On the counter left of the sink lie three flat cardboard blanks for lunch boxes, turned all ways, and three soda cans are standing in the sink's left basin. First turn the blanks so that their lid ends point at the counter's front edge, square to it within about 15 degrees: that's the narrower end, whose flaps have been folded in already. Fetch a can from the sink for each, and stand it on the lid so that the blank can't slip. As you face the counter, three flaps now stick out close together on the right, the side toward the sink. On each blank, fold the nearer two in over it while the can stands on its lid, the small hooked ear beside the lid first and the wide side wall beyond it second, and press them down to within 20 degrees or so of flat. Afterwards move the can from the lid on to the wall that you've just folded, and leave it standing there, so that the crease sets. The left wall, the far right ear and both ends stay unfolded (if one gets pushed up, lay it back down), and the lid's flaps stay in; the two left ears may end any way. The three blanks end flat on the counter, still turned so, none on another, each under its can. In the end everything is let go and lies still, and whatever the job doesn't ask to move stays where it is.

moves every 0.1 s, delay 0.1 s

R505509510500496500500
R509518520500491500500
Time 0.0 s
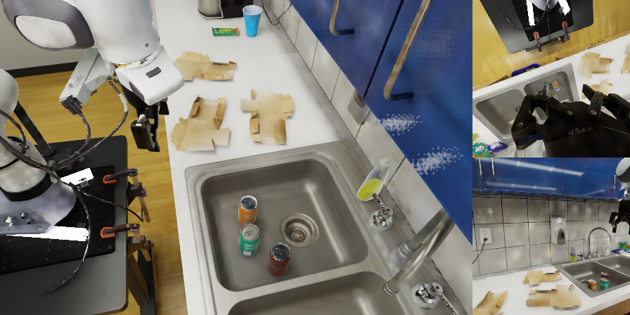C550 R461617361500599514509486599087e343530358

R514526530499487500500
R517531535500485501500
R519533536500484501500
R520532535500484501500
R520531535500484500500
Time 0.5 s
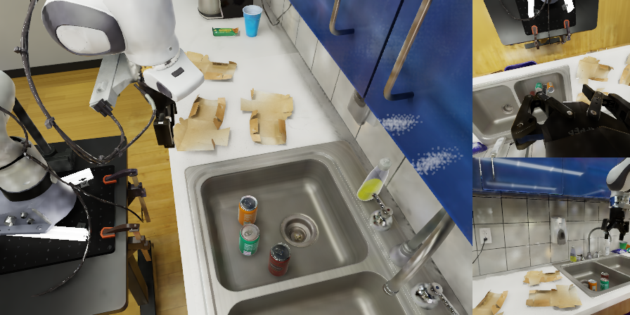C550 R464627372497599513493487599087e351528358

R521530535501484500500
R522528536501484500500
R523526536501484501500
R525525536501484501500
R527525537501484501500
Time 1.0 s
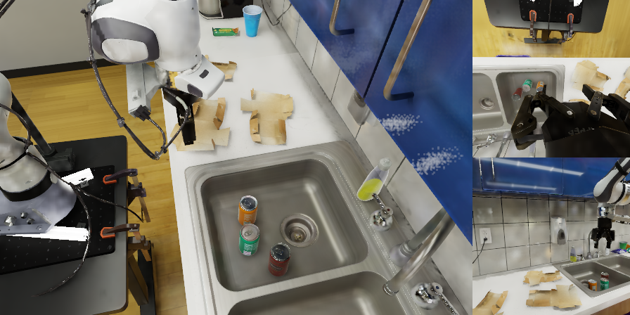C550 R470638385494599512474487596087e364526361

R528525537501484501500
R528526537501484501500
R529525538501484501500
R529525538502484501500
R530524539502484501500
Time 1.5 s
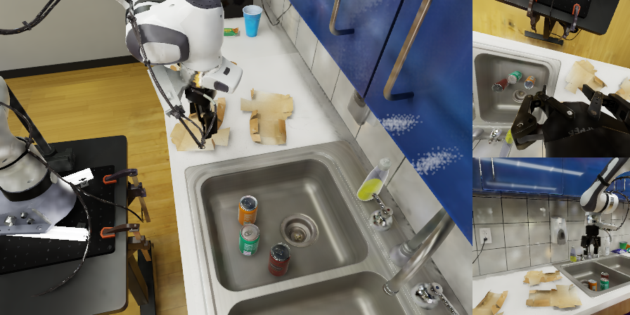C550 R477648398490599510456486589087e379527367

R530524539502484501500
R531524539502484501460
R531523540502484501460
R532523540503484501460
R533522541503484501469
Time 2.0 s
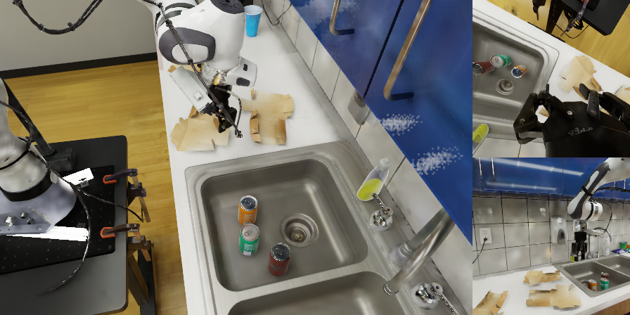C550 R484656411487599509439485578071e394531375

R533522541503484501477
R533521541503485502487
R532520542503485502500
R531519542503484503500
R531518541503484503500
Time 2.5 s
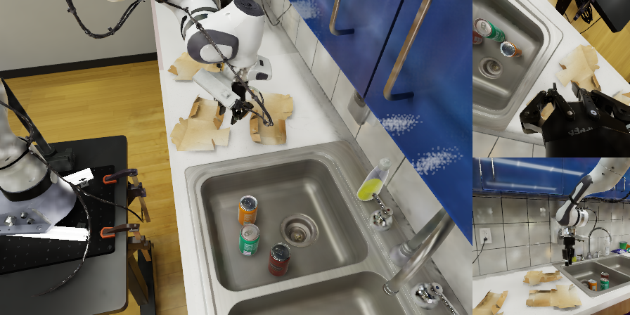C550 R494664425485598509426483565044e407538383

R531517541503484503500
R532517541503484503500
R532516540502484503500
R532516540502484503500
R533515539502483503500
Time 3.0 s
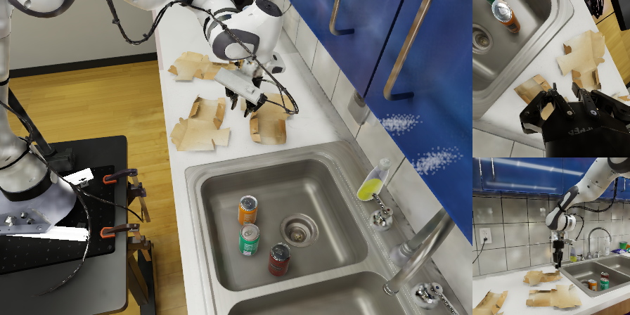C550 R502670438482598509416479551044e418547389

R533514536501484503500
R531513532501486503500
R528511527501488502500
R521508518501491502500
R518506515500492501500
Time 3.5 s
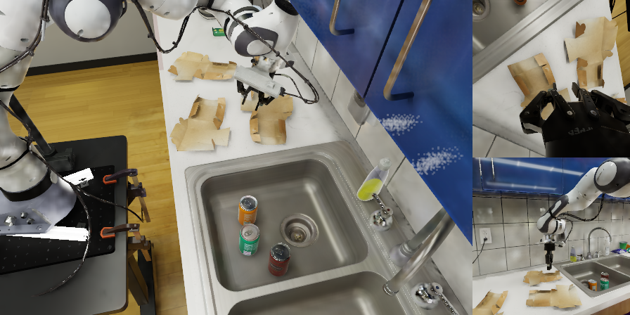C550 R511676452477597508409476534044e428562395

R515503513500493501500
R513502512500493501500
R512502511500494501500
R511502509500495501500
R510502509500495501500
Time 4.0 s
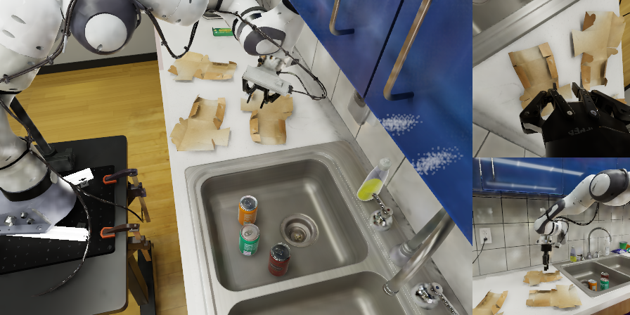C550 R515678457476597508407475528044e432569398

R510502508500495501500
R509502508500495501500
R508501506499496500500
R506500503499497500500
R504499502
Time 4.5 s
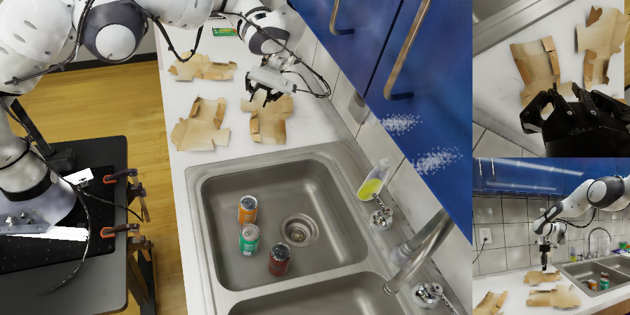C550 R517679459475597508407474525044e434573399

R503498500
R502498500
R502498499
R502498500
hold
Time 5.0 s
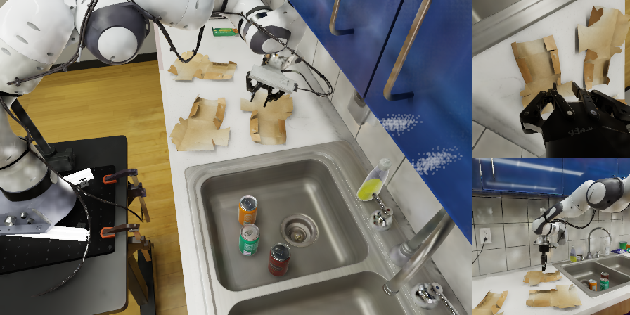C550 R518679460475597507406474524044e434575399

hold
hold
hold
hold
hold
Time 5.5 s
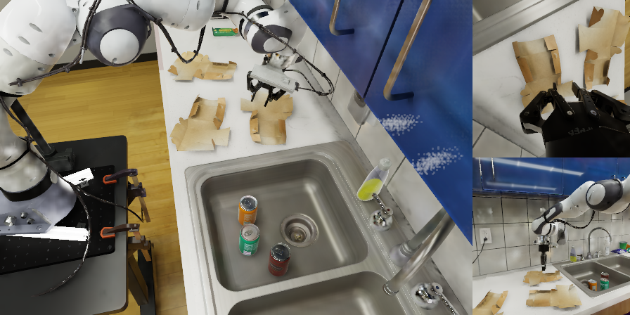C550 R518679460475597507406474523044e435576400

hold
R500513501
R500523502
R500525503
R501527504
R501524505
R501521505
R501517504
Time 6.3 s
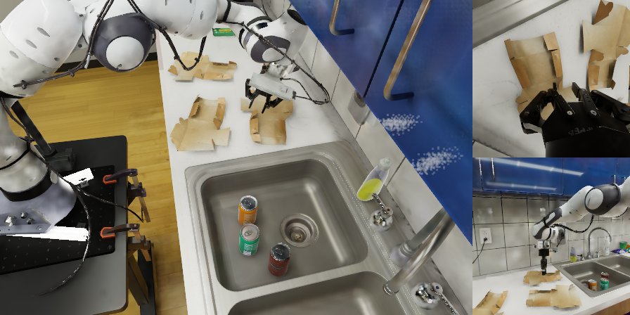C550 R516687460473596506407472523044e436580400

R501514503
R501512503
R501512502
R500511502
R500511502
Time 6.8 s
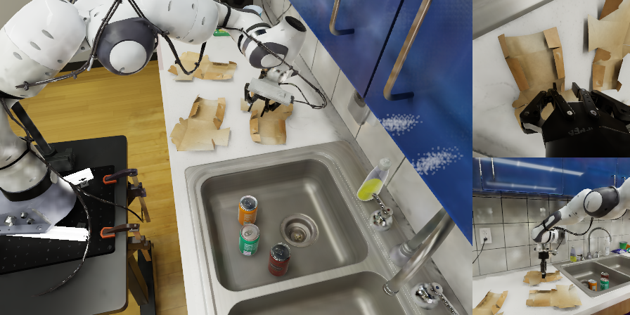C550 R516691461473596506407472523044e437582401

R499512502
R500509501
R500507501
R500504501
R501503501
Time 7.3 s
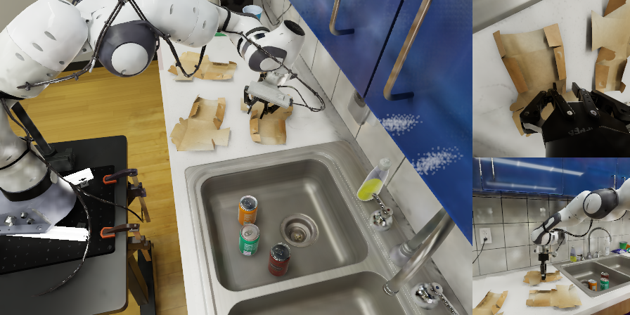C550 R516694461473596506407472523044e437583401

R501502500
hold
R498501499
R498499499
R498497499
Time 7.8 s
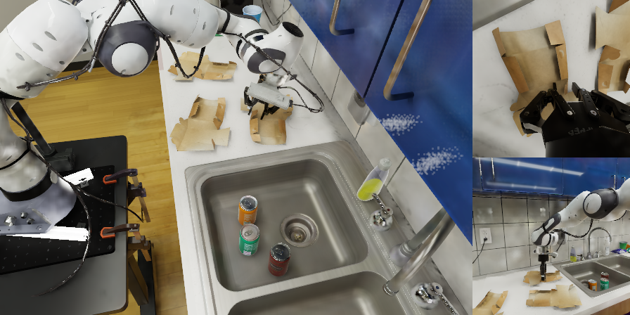C550 R516695461475597507406474523044e437583401

R498497498
R498497498
R499497499
R500498499
hold
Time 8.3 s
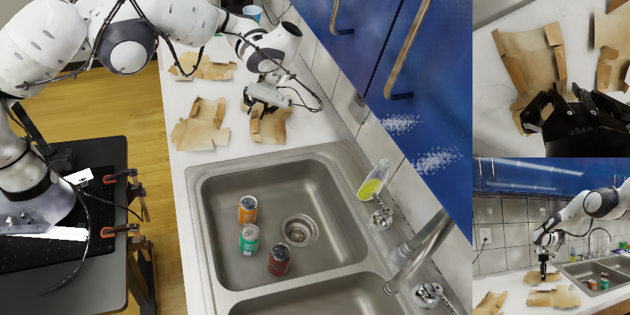C550 R516695461475597507406474523044e436582401

hold
hold
hold
R501499499500500500460
R501498499500500500460
R501496499500500500460
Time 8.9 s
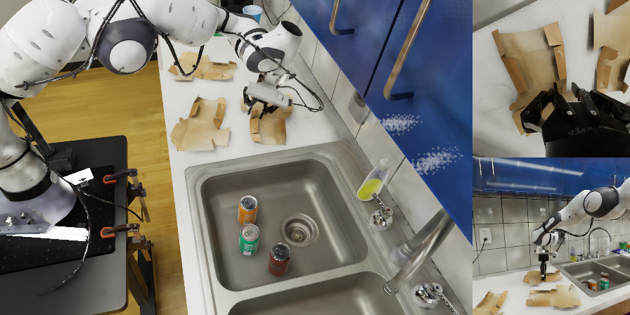C550 R516695461475597507406474523041e436582401

R501495499500500500468
R500496499500500500477
R500497499500500501486
R497498503500506501495
R494498508500513501500
